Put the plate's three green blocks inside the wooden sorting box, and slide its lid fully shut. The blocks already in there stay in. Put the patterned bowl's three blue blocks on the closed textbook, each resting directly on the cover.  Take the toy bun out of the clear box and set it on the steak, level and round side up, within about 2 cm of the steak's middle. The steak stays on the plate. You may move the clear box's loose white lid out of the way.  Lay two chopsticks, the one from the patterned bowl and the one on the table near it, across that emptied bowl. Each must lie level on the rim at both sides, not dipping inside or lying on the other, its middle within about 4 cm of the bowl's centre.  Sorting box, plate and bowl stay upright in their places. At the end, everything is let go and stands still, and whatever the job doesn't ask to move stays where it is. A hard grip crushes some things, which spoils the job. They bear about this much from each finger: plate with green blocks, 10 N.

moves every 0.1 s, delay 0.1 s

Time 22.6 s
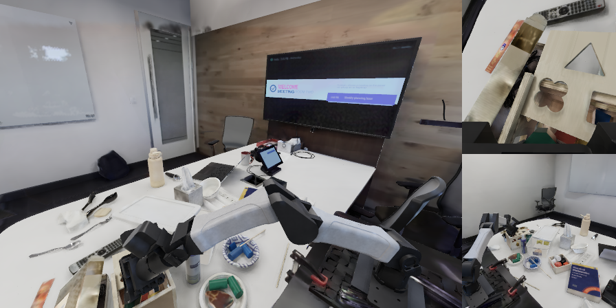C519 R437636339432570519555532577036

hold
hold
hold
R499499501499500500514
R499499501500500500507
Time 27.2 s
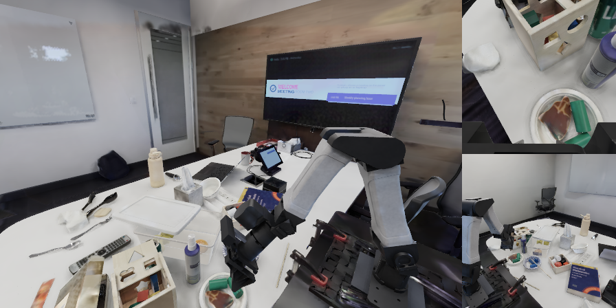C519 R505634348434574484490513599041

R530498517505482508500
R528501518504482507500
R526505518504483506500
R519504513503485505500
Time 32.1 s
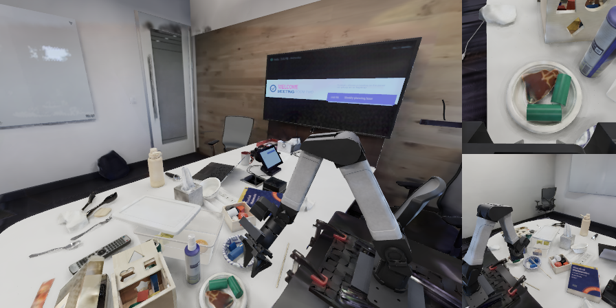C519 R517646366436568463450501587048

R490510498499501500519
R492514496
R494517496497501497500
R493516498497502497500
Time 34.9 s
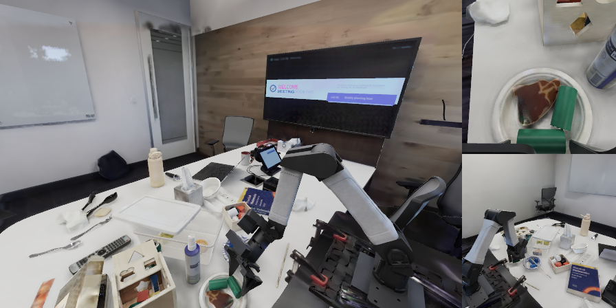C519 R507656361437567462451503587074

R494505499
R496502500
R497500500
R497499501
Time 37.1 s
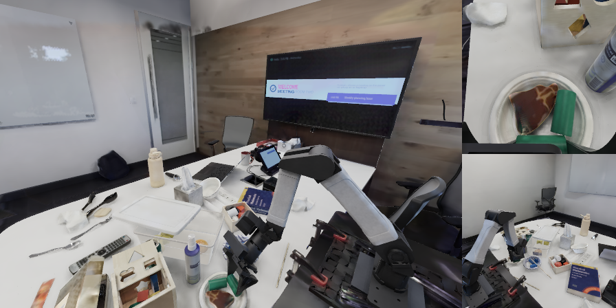C519 R505656362435567463451501587056

R503473497502499501490
R497470497504498501490
R488467498506497503490
R478462498509496505490
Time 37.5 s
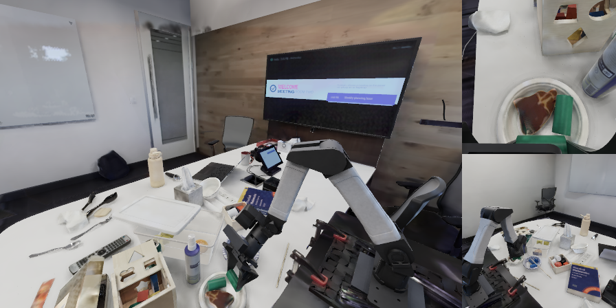C519 R505650360437568463451502587056

R472458499511495506490
R466454500514494507490
R463451500515493507490
R461451500517493508490
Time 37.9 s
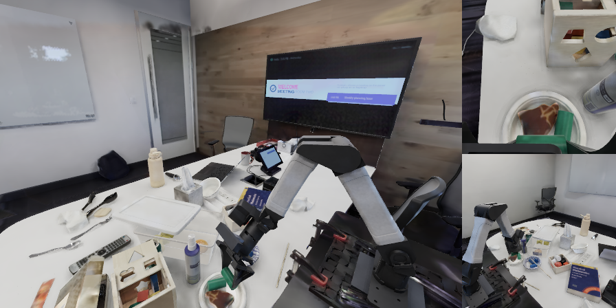C519 R500642357440571463445497584056

R461451500517493508490
R462452499518493508490
R462451499518493509490
R463460499518493508490
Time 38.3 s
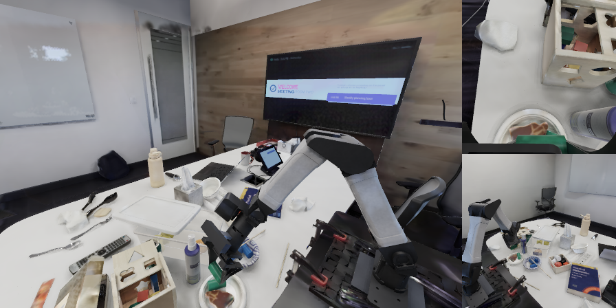C519 R490633354442575468438486578056

R465468499517493506490
R464469499516493506490
R462470499516493506490
R461476498515494505490
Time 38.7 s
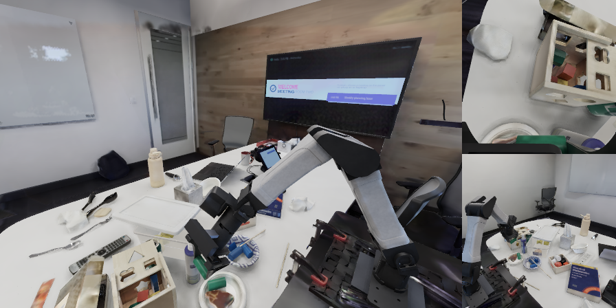C519 R479624351441576474433472569056

R462481498514494504490
R462486498512495503490
R461487498510496504490
R462489498508498503490
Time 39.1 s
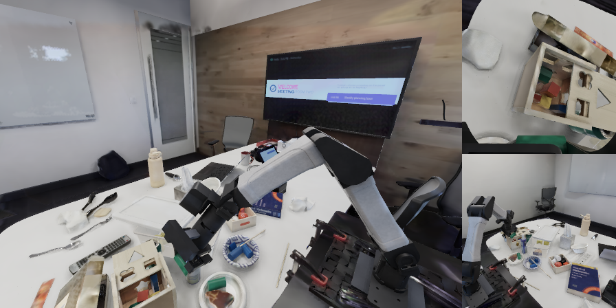C519 R467618349440577478430463561056

R467490498505499502490
R472492499504499502490
R482494500503500502490
R485495501
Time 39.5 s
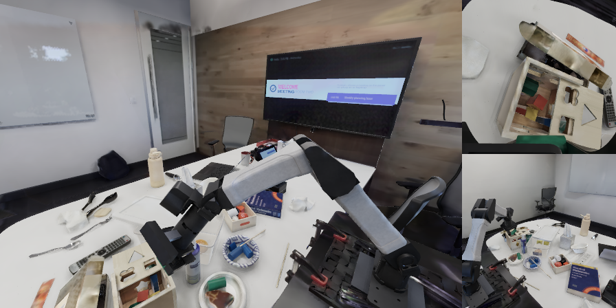C519 R457616347439576480430459559056

R487496500
R485496499
R487496498
R488496498
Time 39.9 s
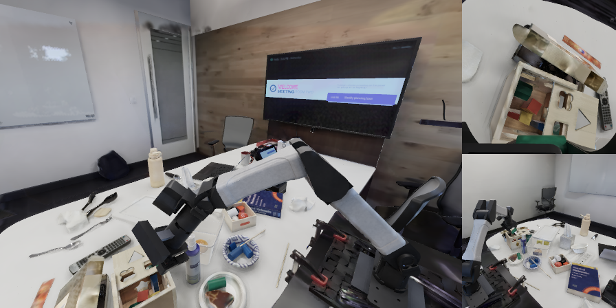C519 R453615347439576481430459558056

R489496499
R489496499
R490497499
R493498499
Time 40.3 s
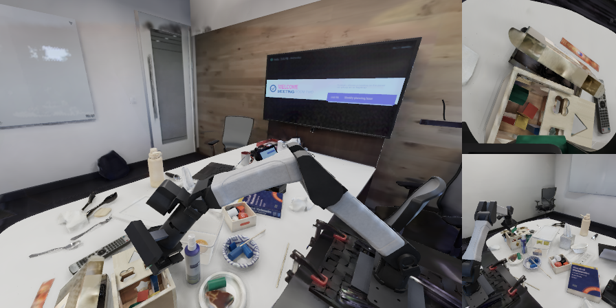C519 R449615347438576481430458558056

R496499500
R498499500
R498499501
R498499501
R498499501
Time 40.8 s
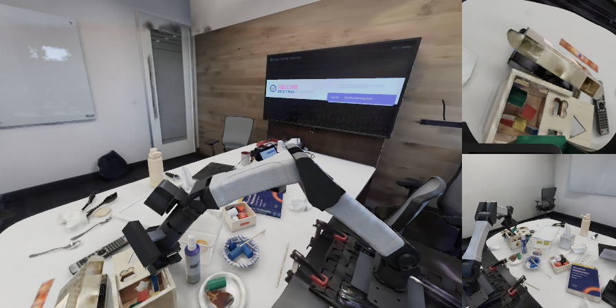C519 R449614346438576481430458558056

R499499500
R499499500
hold
hold
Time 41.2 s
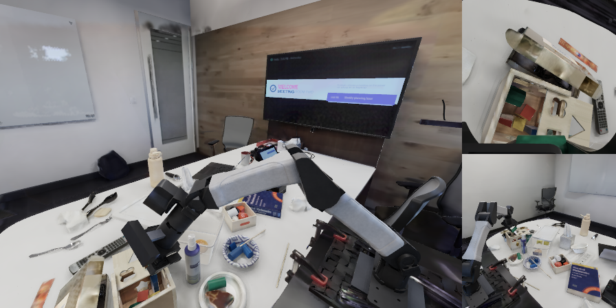C519 R448614347438576481430458558056

hold
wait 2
R496511499
R492520497
R494520497
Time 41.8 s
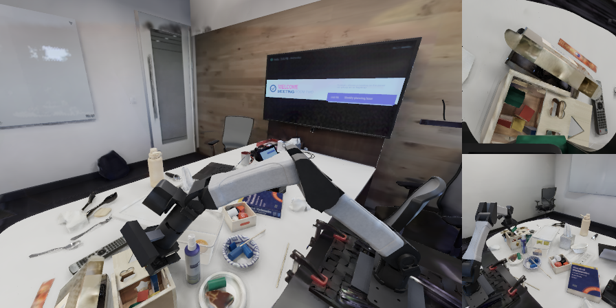C519 R447615346438576481430457558056

R494520497500499500490
R492514498
R490509499499499503490
R491508499499498503490
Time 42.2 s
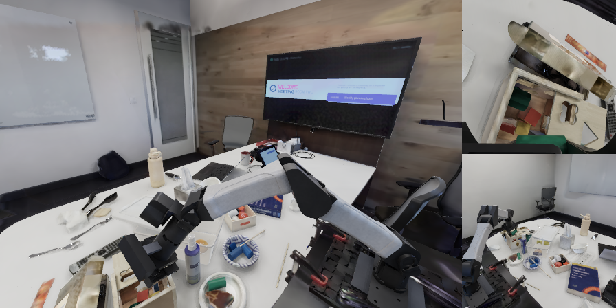C519 R446623345440578481429459558056

R493507500
R493506500
R494504500
R494504500
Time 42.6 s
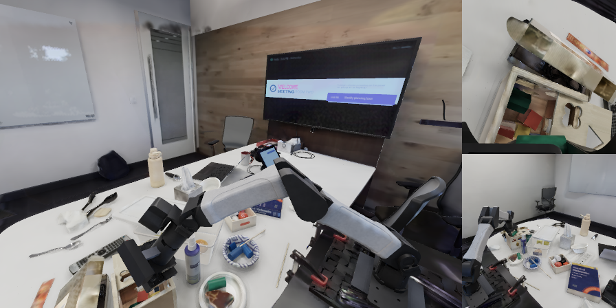C519 R445627345440577481429459557056

R495504501
R495505501
R496504501
R497503501
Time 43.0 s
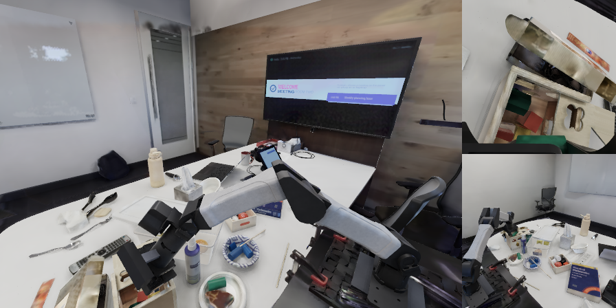C519 R444629345439577481430458557056

R497500500
R497499501
R497499501
hold
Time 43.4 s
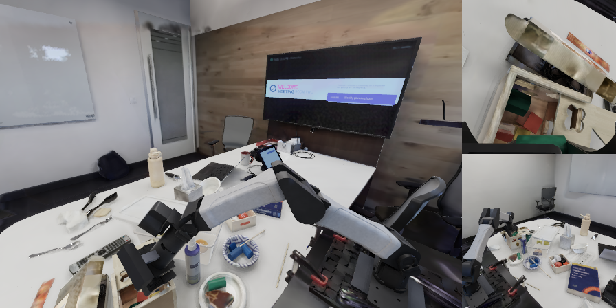C519 R444629345439577481430458557056

hold
hold
R500501502
R501501501
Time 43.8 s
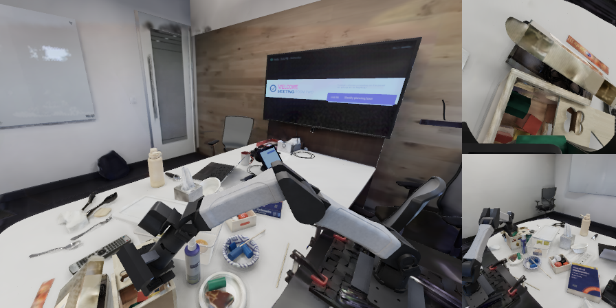C519 R443629345438576480429458557056

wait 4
R498485501501500501490
R496470501501500503490
R496465501501500504490
R494460501500501505490
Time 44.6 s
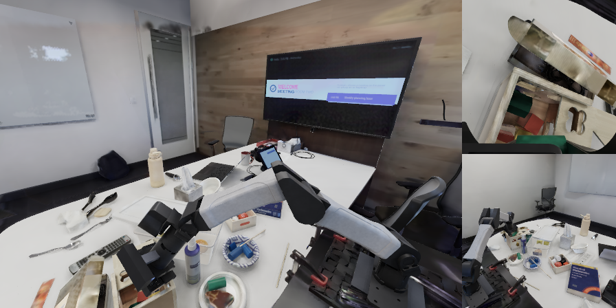C519 R444629345439577480429458556056

R492454501498506505490
R490446501496511506490
R487444502493518508490
R490447503491524507490
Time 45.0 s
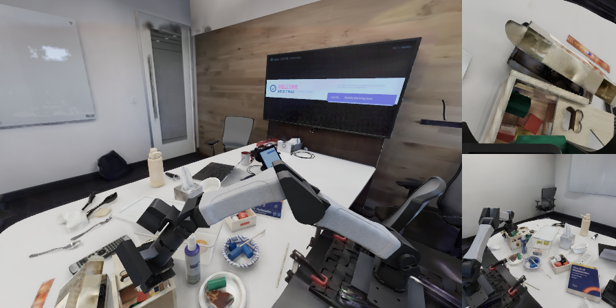C519 R444626345439577480431460560056

R495455502490527505490
R497459500490528505490
R496458497490528506490
R495456496489528508490
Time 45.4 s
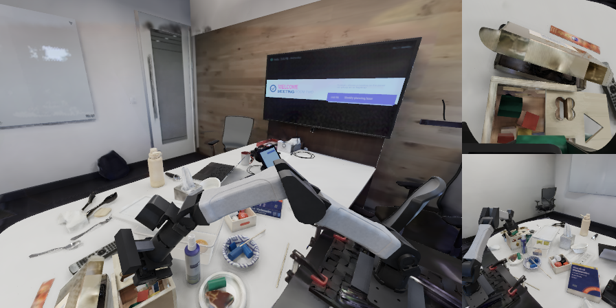C519 R444625346436576489447467578056

R496456495489528509490
R498458496489529509490
R501463496490529508490
R503468495490529507490
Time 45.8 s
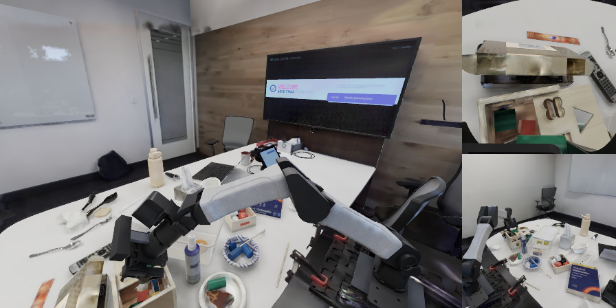C519 R442620346430572499470472591056

R504472494490529507490
R504472494490529509490
R503471495491529510490
R504469495491529511490
